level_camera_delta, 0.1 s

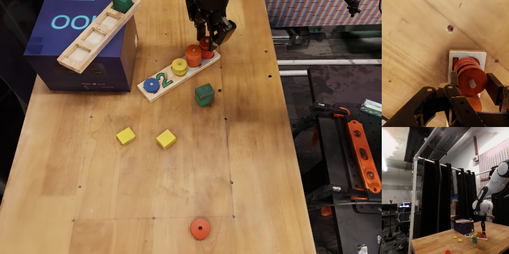R 40 495 477, 0 100 0, 63 0 -78, 36. Camera 552, 0 89 45, 100 0 0

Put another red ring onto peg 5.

R499502501500499500465
